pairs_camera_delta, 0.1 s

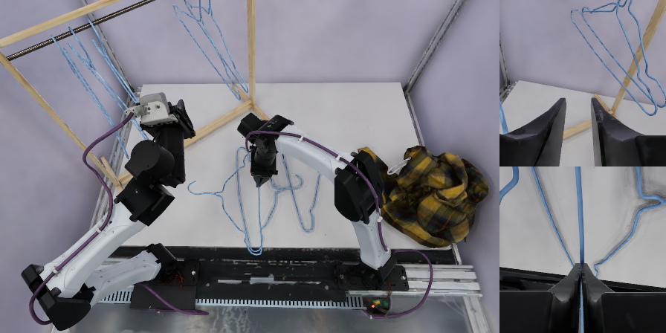R 29 48 954, -12 43 89, 99 9 9, 3. L -172 -142 695, -11 -94 32, 98 -16 -12, 26. Camera 962, -3 -49 -87

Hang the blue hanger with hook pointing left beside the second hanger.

R: position x=-6 y=-54 z=-10 rotation rx=+0.2 ry=-14.7 rz=+5.0 grip=-3 | L: position x=+18 y=+23 z=+11 rotation rx=+0.1 ry=+3.3 rz=-0.1 grip=+1
